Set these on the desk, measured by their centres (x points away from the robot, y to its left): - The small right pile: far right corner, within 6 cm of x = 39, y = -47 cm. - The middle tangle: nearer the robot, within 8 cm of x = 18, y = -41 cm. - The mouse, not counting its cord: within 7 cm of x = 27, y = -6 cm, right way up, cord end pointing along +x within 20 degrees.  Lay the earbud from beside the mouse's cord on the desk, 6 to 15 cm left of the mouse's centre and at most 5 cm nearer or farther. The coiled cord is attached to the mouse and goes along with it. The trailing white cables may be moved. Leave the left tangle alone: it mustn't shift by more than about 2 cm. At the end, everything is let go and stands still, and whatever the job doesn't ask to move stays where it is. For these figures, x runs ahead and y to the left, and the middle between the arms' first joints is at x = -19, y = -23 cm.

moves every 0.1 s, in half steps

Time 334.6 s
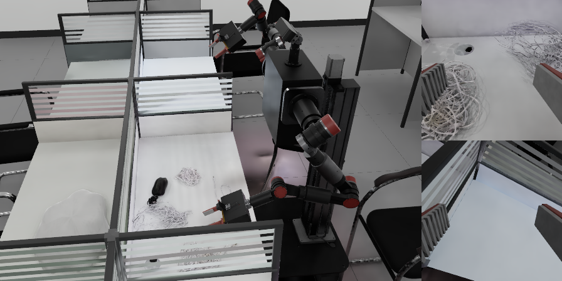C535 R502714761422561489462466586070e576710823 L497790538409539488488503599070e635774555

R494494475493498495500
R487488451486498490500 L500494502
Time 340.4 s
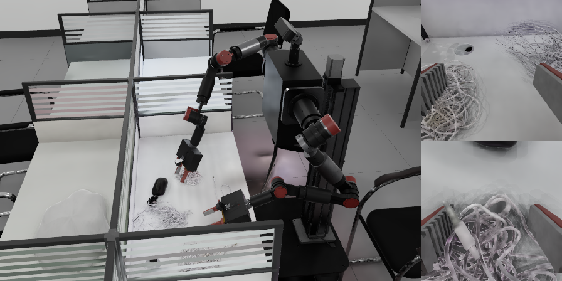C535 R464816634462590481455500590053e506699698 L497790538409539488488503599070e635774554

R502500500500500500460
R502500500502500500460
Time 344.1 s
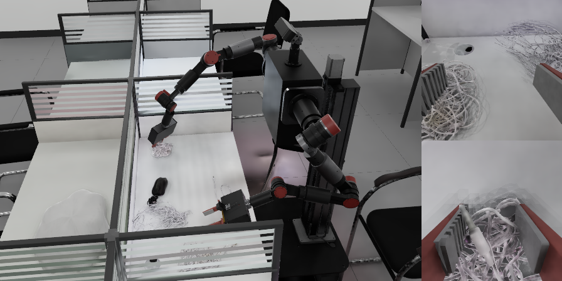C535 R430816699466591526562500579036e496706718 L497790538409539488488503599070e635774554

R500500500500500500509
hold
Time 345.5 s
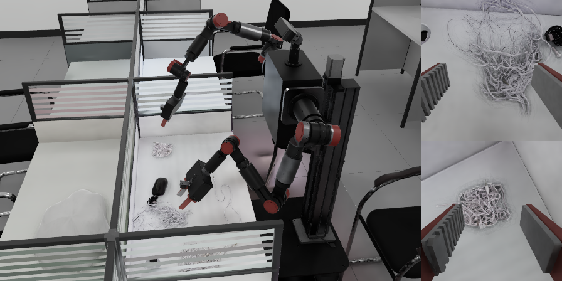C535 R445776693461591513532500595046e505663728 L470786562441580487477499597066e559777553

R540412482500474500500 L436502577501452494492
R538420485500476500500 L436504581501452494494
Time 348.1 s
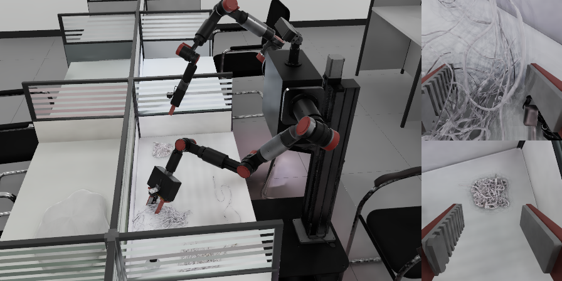C535 R453760689459591505514501599046e512651736 L440812575459584465434500575056e536757577

L500498502500498498462
L500498502500498498462
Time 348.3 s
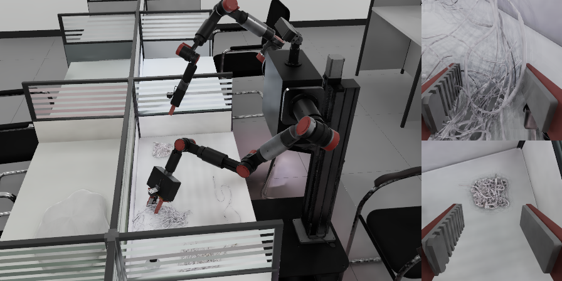C535 R453760689459591505514501599046e512651736 L440811575460584464434500575040e536757577

L500498500500500500472
L500502498500500500484
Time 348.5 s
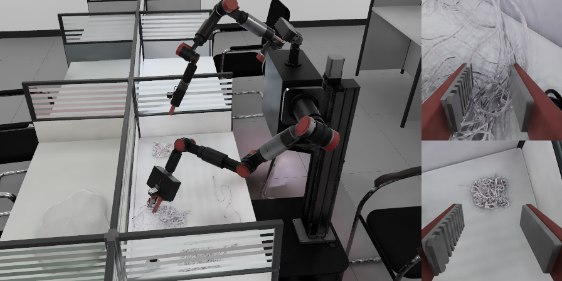C535 R453760689459591505514501599046e512651736 L440811575460584464434500575028e536757577

L500502500500500500491
L500498502500500500491
L500500500500500500491
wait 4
L505484505
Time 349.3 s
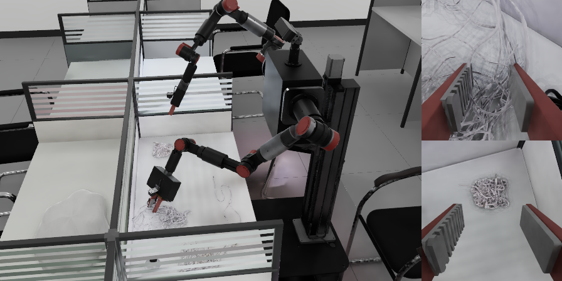C535 R453760689459591505514501599046e512651736 L440811575460584464434500575028e536757577

L510468513
L515454520
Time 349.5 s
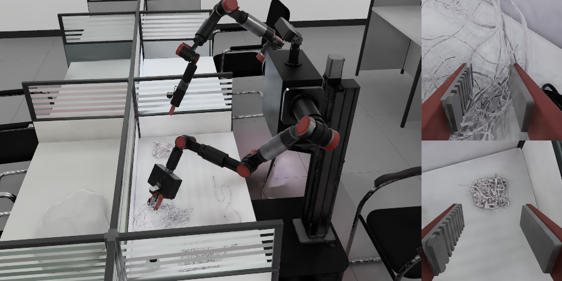C535 R453760689459591505514501599046e512651736 L442807576460584464433500574028e536757578

L520442526
L526448539500512500490
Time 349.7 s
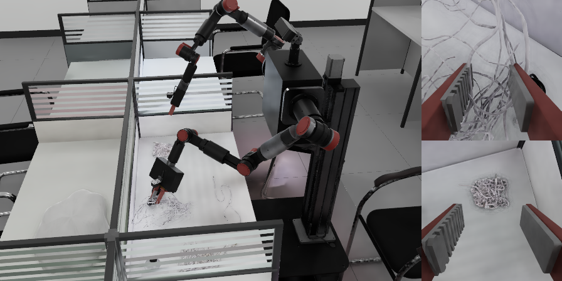C535 R453760689459591505514501599046e512651736 L444801579459584465435500576028e537757580

L531464550500524500490
L539486563500536500490
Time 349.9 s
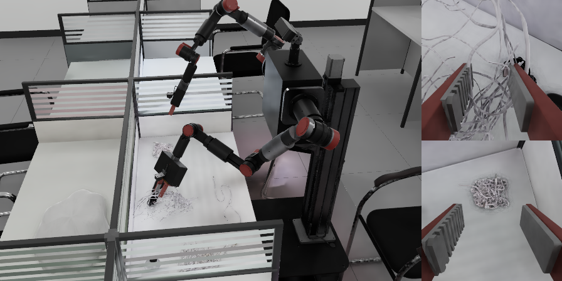C535 R453760689459591505514501599046e512651736 L446798583457584468440500580028e539759581

L540500571500546500490
L542506573500548498490
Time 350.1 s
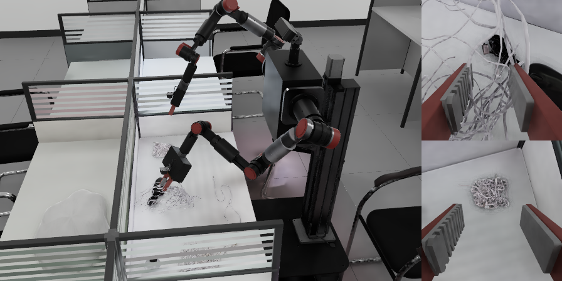C535 R453760689459591505514501599046e512651736 L450797593451584477456500590028e544763582

L542506573500546498490
L542506573500546500490
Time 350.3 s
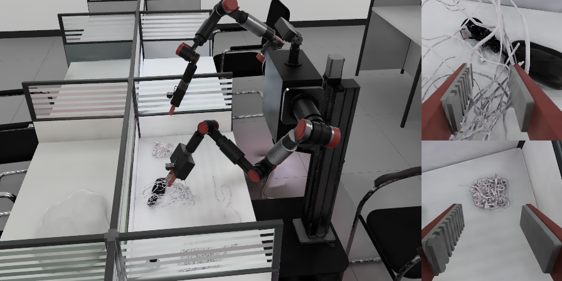C535 R453760689459591505514501599046e512651736 L456797602448584487477500597028e549767581

L542504573502548500490e526524480
L542504573502548500490e519520479
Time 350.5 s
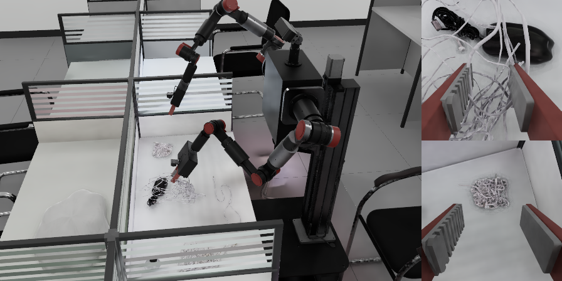C535 R453760689459591505514501599046e512651736 L460797610446584498495500600028e552770579

L542502573500548500490
L542504571500546500490
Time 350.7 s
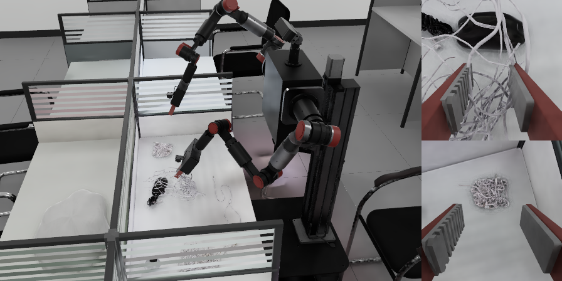C535 R453760689459591505514501599046e512651736 L465797618447584508514500599028e553771577

L542504571500546500490
L542502573500546498490
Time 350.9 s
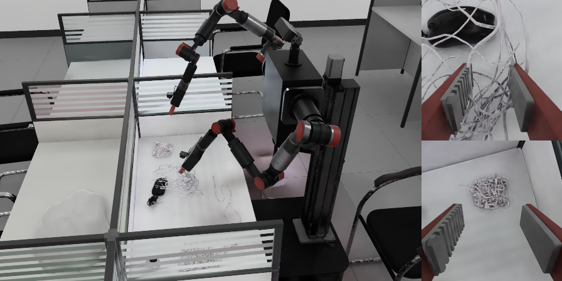C535 R453760689459591505514501599046e512651736 L469798626449584517531500595028e554772576

L542500573500548500490
L542502573500548500490
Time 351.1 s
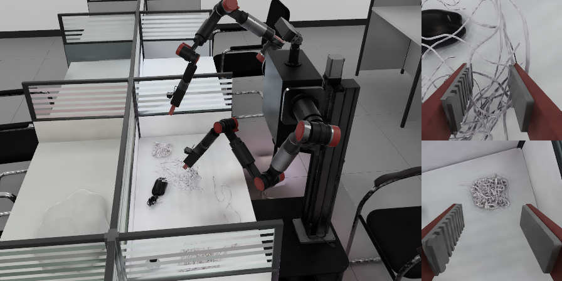C535 R453760689459591505514501599046e512651736 L474798634453584526548500587028e554772575

L542502571500546500490e506500513
L542500571500546500490e505498520
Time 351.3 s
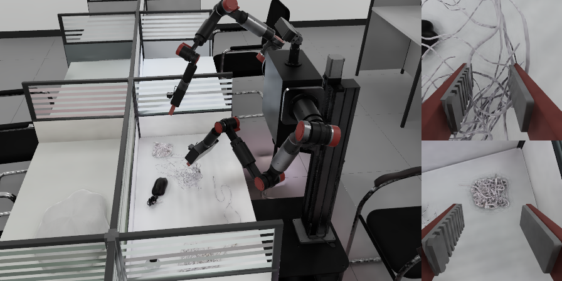C535 R453760689459591505514501599046e512651736 L479799641458585533563501577028e554772576

L542500573502546498490
L543500575502548500490
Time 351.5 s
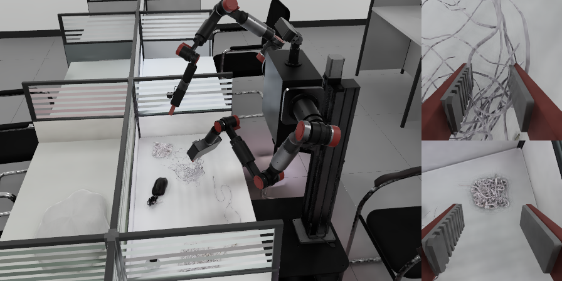C535 R453760689459591505514501599046e512651736 L483799649466585541576500564028e553771577

L542500573500548500490
L542500573500548500490e490484530
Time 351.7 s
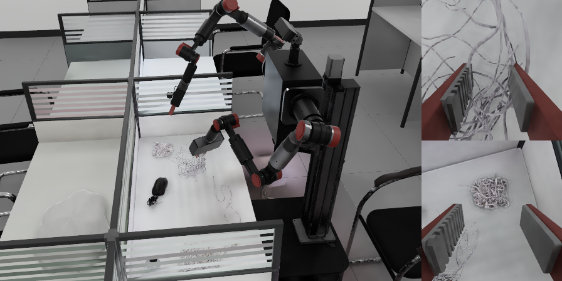C535 R453760689459591505514501599046e512651736 L488799657474585546587500549028e551770579

L542500573500548500490e491482538
L545498575502546498490
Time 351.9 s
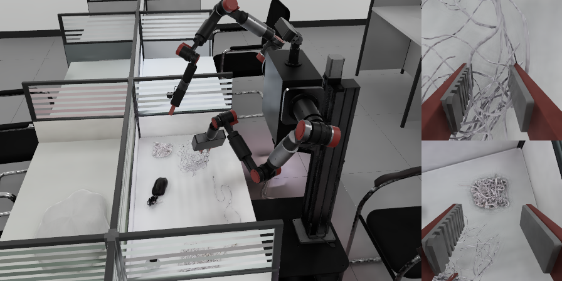C535 R453760689459591505514501599046e512651736 L493799665484585550595500532028e550767583

L542496573502546500490
L540500569500548500490
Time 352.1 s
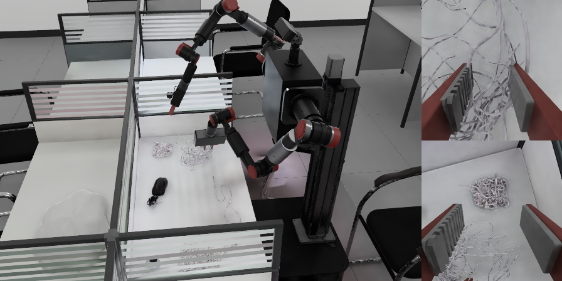C535 R453760689459591505514501599046e512651736 L498799672493585553599499514028e547764585

L537508566500548500490
L524524545502528500490
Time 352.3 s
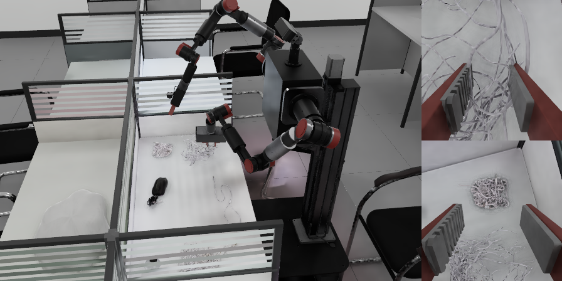C535 R453760689459591505514501599046e512651736 L501800678500585553600500500028e544761588

L513538524500510500490
L508546511
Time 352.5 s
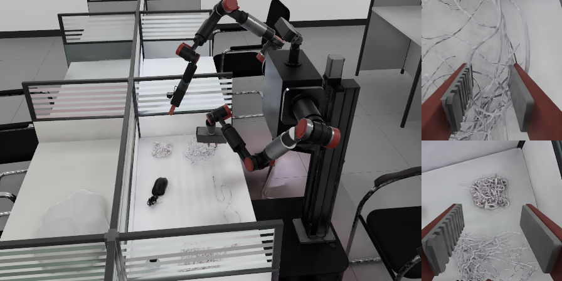C535 R453760689459591505514501599046e512651736 L502805681503584554600499495028e545760590

L503544504e517510506
L500534500e517510506
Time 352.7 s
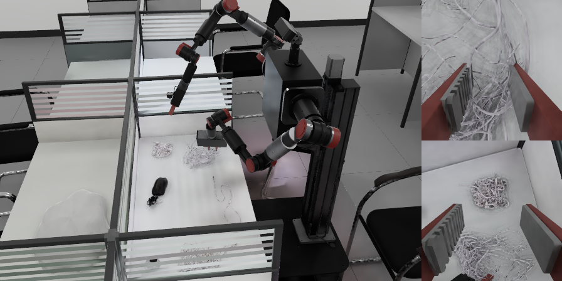C535 R453760689459591505514501599046e512651736 L503810681503585553600500495028e546761590

L500524500
L500510500
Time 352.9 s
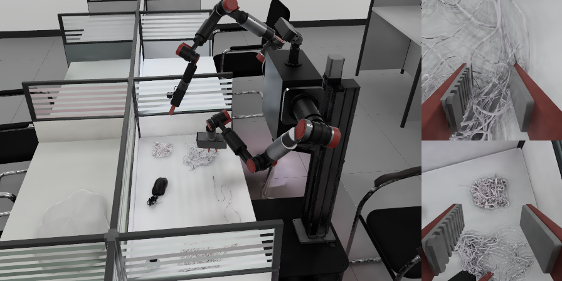C535 R453760689459591505514501599046e512651736 L502811682503584554600500495028e547762590

L500502500
hold
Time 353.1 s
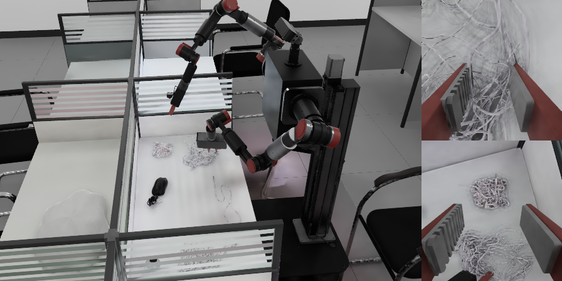C535 R453760689459591505514501599046e512651736 L502811682503584554600500495028e547762590

hold
L500500500500500500523
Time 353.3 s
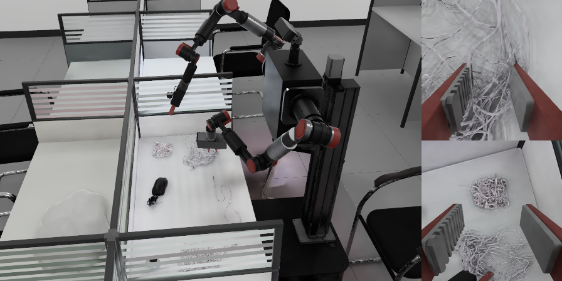C535 R453760689459591505514501599046e512651736 L502811682503584554600500495032e547762590

L500500500500500500523
L500502500500500500514
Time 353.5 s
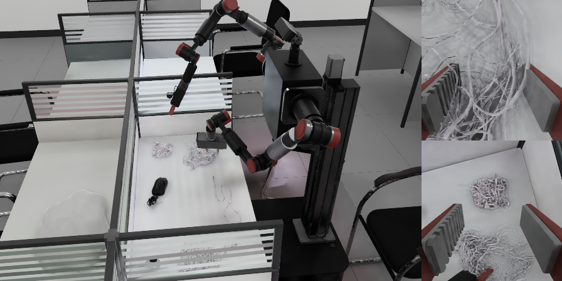C535 R453760689459591505514501599046e512651736 L502812682503584554600500495049e547762590

hold
hold
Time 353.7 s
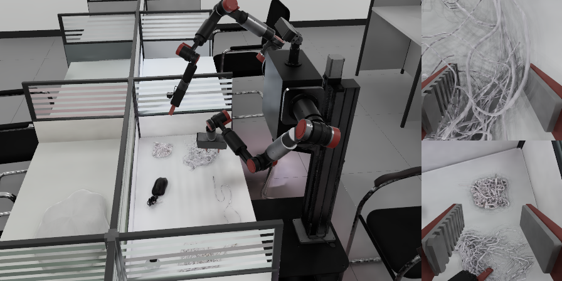C535 R453760689459591505514501599046e512651736 L502812682503584553600500495050e547762590

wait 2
L500480488
L499462476
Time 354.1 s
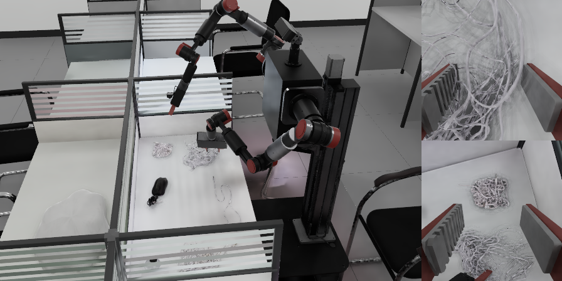C535 R453760689459591505514501599046e512651736 L503810681503585553600500494050e547762590

L497440460
L497426450
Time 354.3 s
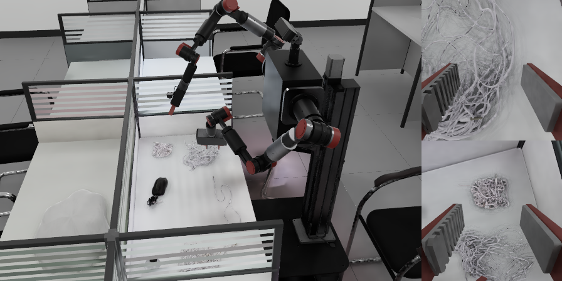C535 R453760689459591505514501599046e512651736 L503803677503584554600500494050e546762588

L489440451501490494500
L480458454503478490500
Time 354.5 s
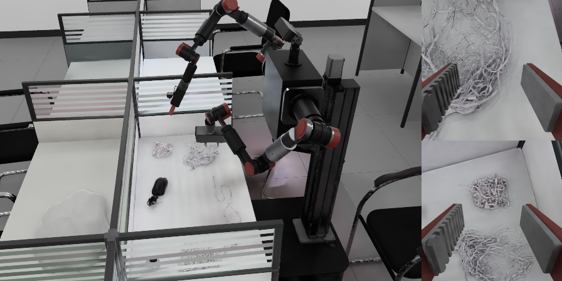C535 R453760689459591505514501599046e512651736 L501795671503584555600497500050e545762585

L474478457504468483500
L473492463505460479500
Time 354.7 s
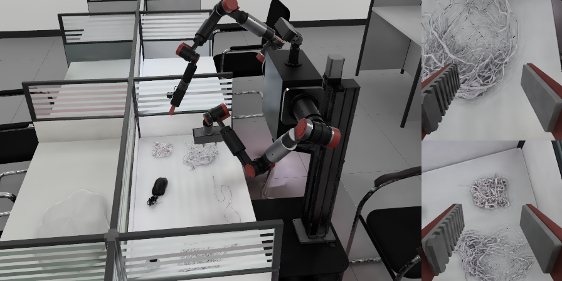C535 R453760689459591505514501599046e512651736 L499793668501583556599492510050e545763584

L473498465503458479500
L471500466503458479500
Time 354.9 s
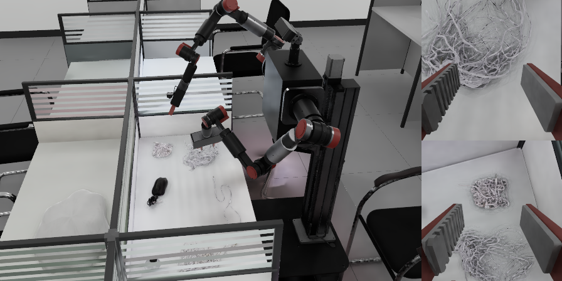C535 R453760689459591505514501599046e512651736 L495793663499582557594481530050e547765584

L469500464503458479505
L469500464505458477505
